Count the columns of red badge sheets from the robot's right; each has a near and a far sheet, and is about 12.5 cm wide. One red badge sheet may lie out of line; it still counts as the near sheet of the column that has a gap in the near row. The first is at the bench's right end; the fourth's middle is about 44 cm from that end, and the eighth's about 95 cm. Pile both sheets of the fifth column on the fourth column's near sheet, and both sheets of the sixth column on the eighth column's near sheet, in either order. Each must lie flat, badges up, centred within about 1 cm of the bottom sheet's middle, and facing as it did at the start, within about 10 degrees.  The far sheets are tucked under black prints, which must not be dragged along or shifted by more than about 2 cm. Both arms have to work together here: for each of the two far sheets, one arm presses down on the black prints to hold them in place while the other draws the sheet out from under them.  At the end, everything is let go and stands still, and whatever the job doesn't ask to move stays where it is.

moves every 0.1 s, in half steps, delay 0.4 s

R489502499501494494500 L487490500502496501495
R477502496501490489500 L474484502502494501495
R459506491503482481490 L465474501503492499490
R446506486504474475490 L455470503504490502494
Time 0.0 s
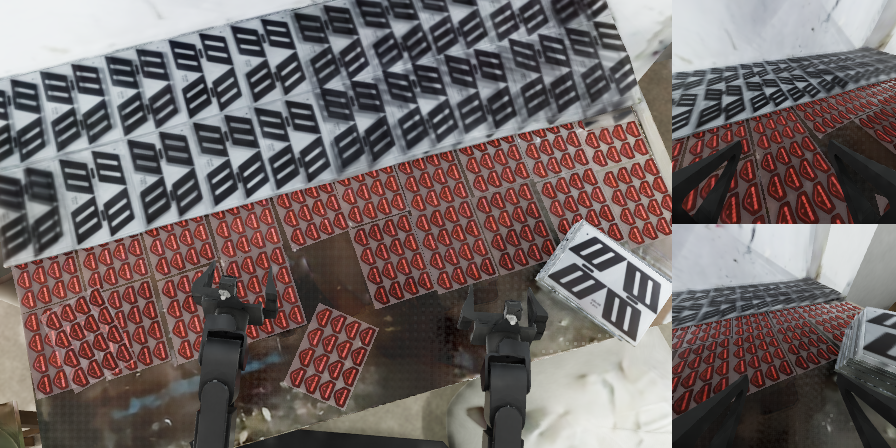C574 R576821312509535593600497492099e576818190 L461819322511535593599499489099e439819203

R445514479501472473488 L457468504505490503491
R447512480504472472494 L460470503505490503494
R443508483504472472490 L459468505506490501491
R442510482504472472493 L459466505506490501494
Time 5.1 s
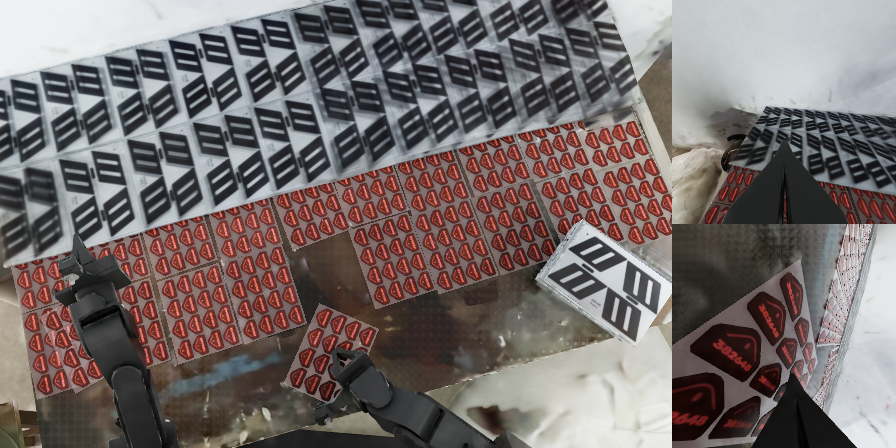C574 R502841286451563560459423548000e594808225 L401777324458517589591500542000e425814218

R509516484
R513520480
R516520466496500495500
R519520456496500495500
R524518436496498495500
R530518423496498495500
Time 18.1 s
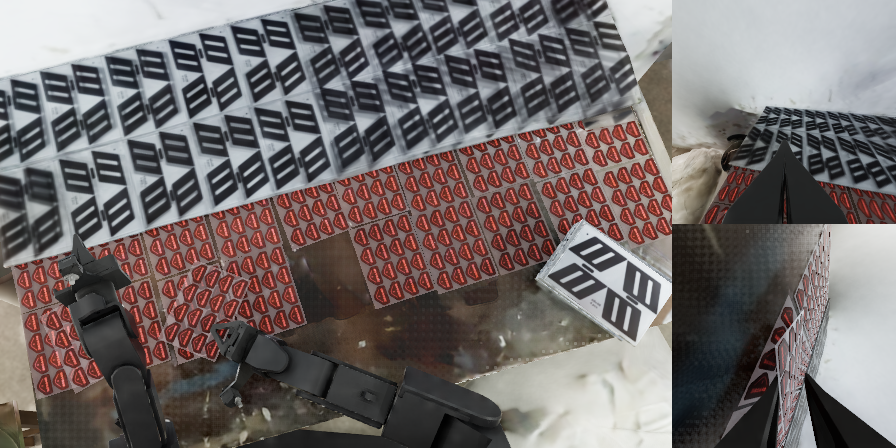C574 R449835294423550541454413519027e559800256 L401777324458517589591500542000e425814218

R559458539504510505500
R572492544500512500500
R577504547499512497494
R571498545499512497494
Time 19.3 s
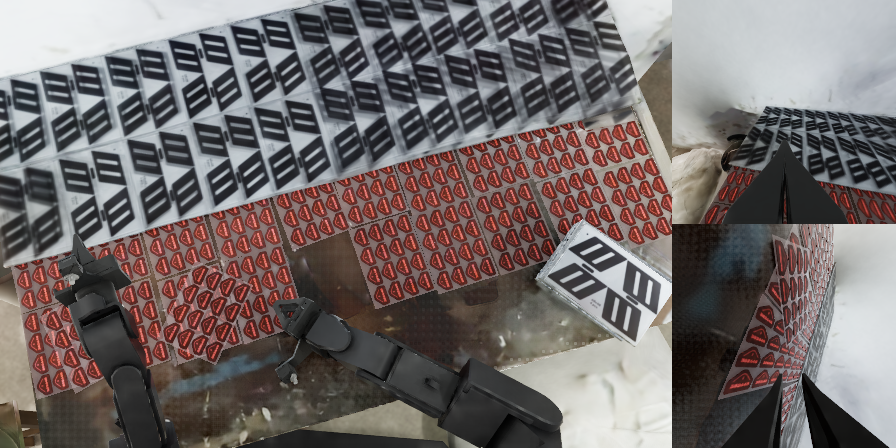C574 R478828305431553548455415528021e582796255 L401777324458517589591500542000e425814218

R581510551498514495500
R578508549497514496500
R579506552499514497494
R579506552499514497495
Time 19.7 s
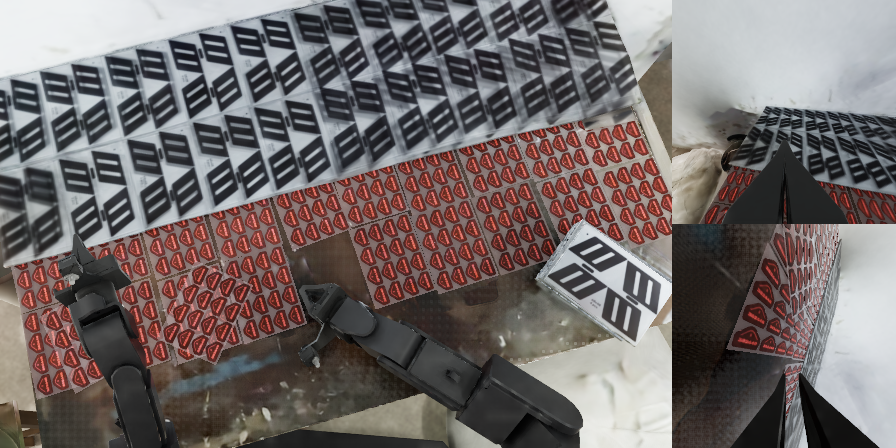C574 R490828313434554552455416531014e589794255 L401777324458517589591500542000e425814218

R581510551498514495500
R581508551498514495500
R581506549499512497500
R575506546499512497500
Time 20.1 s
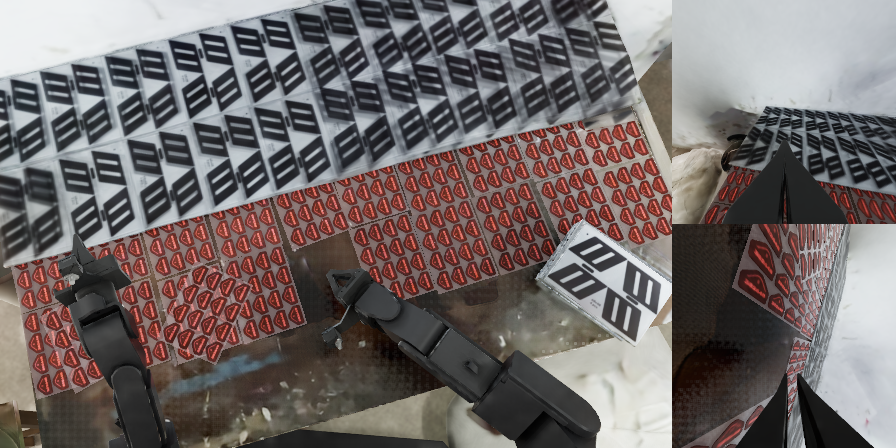C574 R502830321439556555457417536009e595791254 L401777324458517589591500542000e425814218

R559506534500510496500
R548504529499508497493
R541500525498508499493
R548500529499510497500
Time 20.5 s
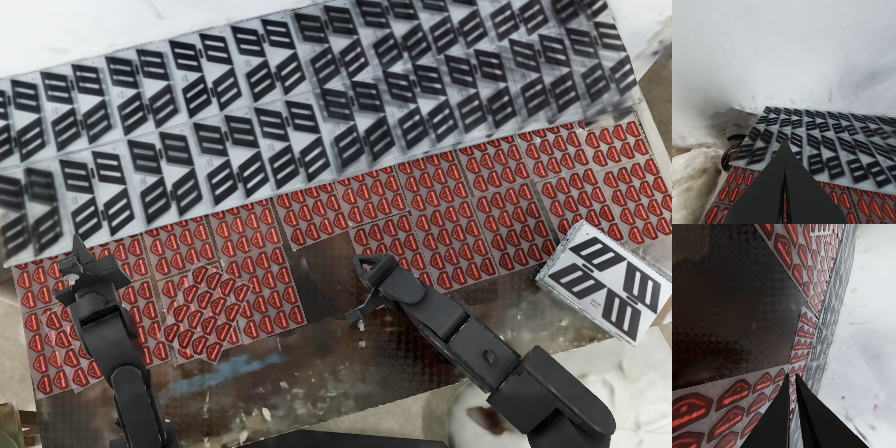C574 R514832328443558558457419539007e599788254 L401777324458517589591500542000e425814218

R546500525501508498500
R539500521501506498500
R534502516
R532498517
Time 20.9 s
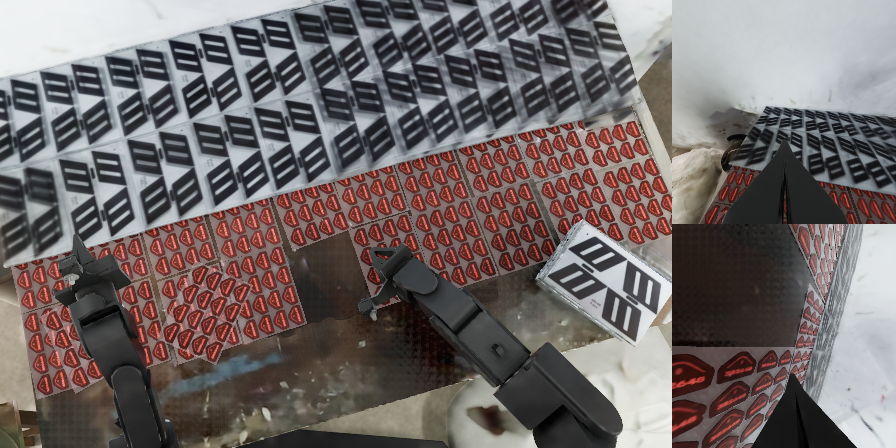C574 R520833333446559560458419542000e601787254 L401777324458517589591500542000e425814218

R532498517501506498500
R532498517501506498500
R528498515
R526498512
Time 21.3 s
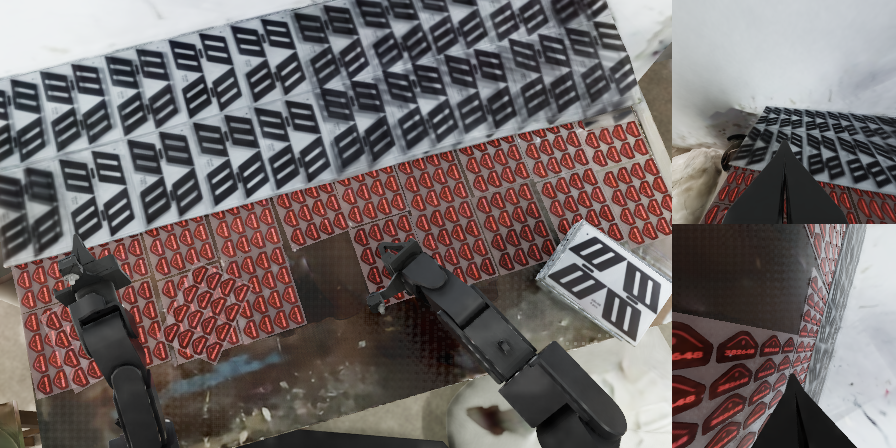C574 R524833335447560561459420543000e602786254 L401777324458517589591500542000e425814218

R522496510
R519496508
R519496508
R519496508
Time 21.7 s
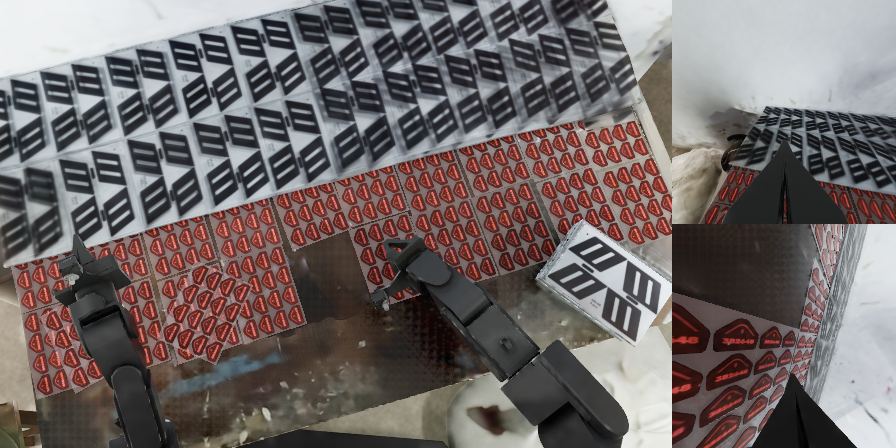C574 R526834336448560561459420544000e603785254 L401777324458517589591500542000e425814218

R518496510
R514498508
R505498503
hold
hold
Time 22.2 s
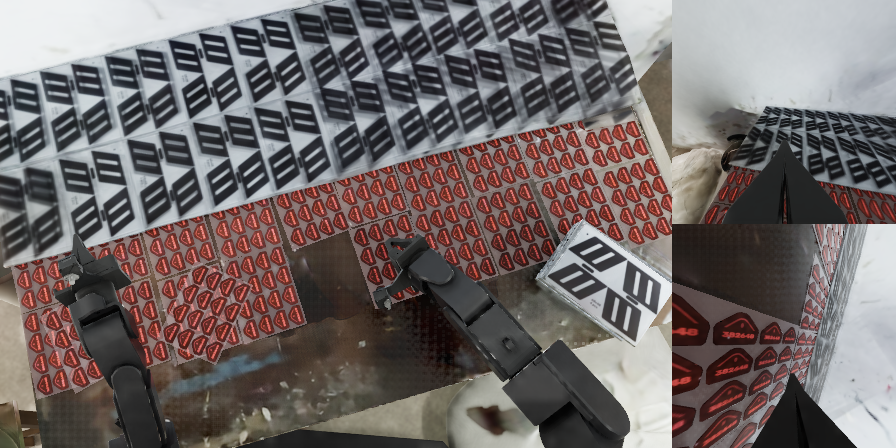C574 R528834337449560562459420544000e603785254 L401777324458517589591500542000e425814218

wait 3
L514518496496502500500
L526536494491506500500
L541556491486510497500
L551574487482512495500
L553572486483514493500
L552570485482514495500
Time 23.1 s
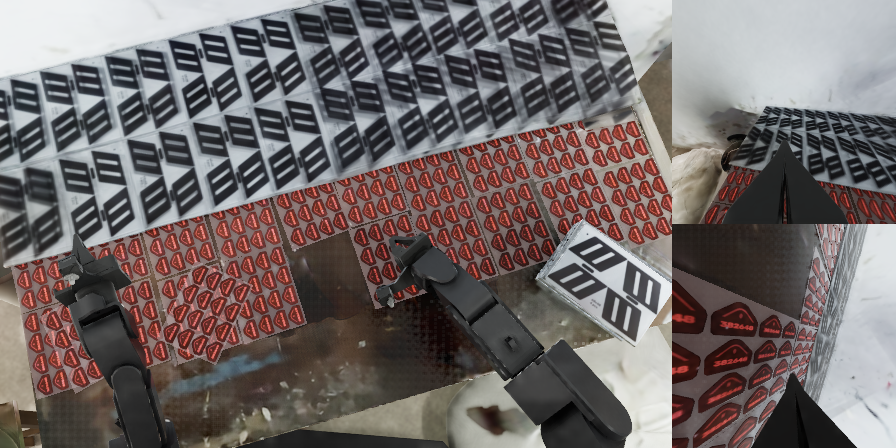C574 R529833338449560562459420544000e604785254 L401777324459517590591500542000e425814217

L549570486484512496500
L553574486482512495500
L556576485483514493500
L554576484483514493500
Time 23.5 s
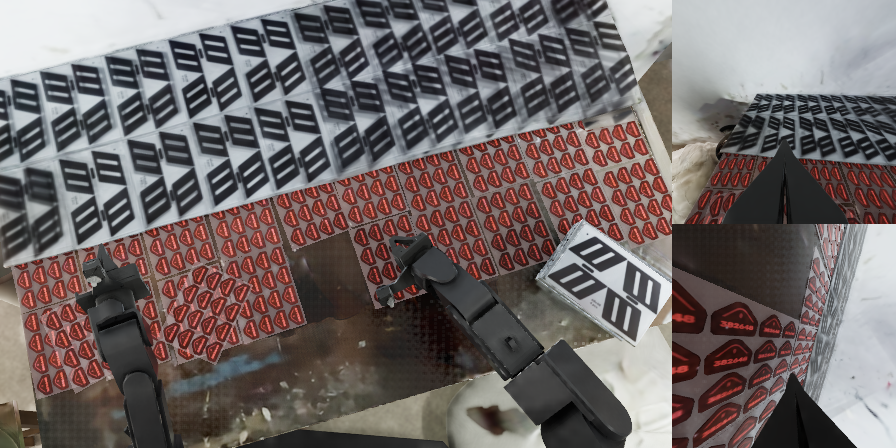C574 R529833338449560562459420544000e604785254 L408788322466527590594503535000e427815212

L553580483481512494500
L554580484481512494500
L554580484481512494500
L553580483481512494500
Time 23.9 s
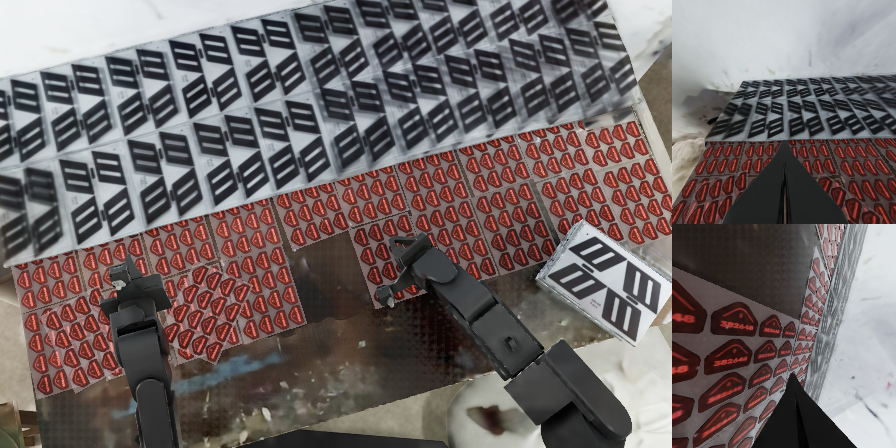C574 R529833338449560562459420544000e604785254 L417799321474536590596504526000e428816207

L553580481481514494500
L553580481481514494500
L552580480481512494500
L549580472481510494500
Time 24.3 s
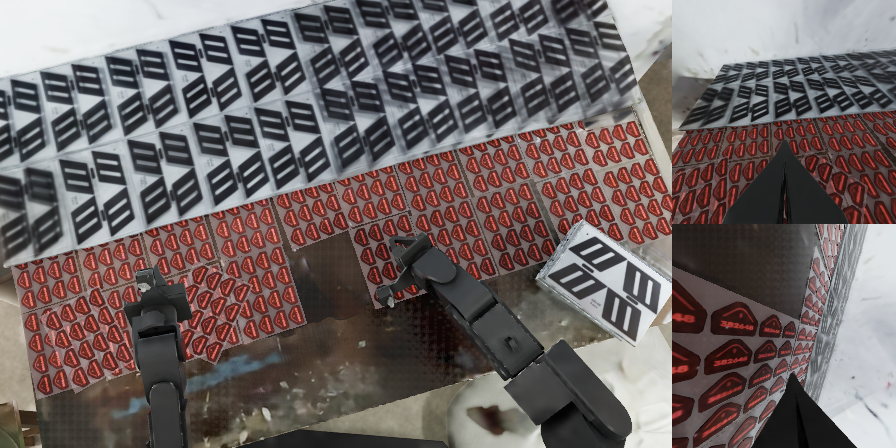C574 R529833338449560562459420544000e604785254 L426811319482545587598504518000e430817204

L541576466481508492500
L529562468485504494500
L520550468489502496500
L517540468490502497500
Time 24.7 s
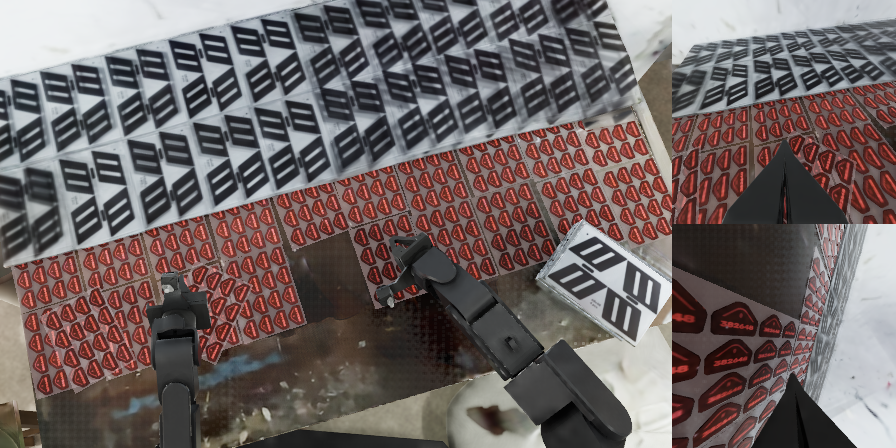C574 R529833338449560562459420544000e604785254 L435823317491554583600504509000e431817201

L514540466489500496500
L512534470490500497500
L513528475493500496500
L512528474493500496500
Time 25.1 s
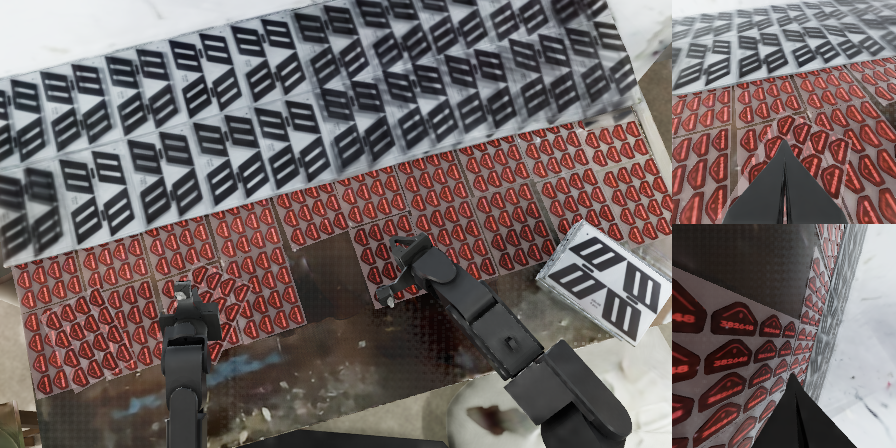C574 R529833338449560562459420544000e604785254 L439832312494561579600502506000e433817198

L511524479495500497500
L511524479494500499500
L511524479494500499500
L512524477493500496500
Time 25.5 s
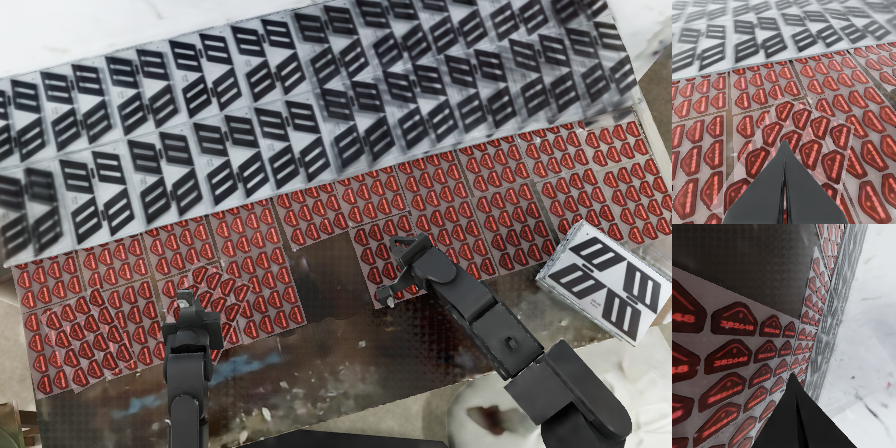C574 R529833338449560562459420544000e604785254 L439836309495564577600502506000e433817195

L511522481495500497500
L509516487
L508514489
L508514489
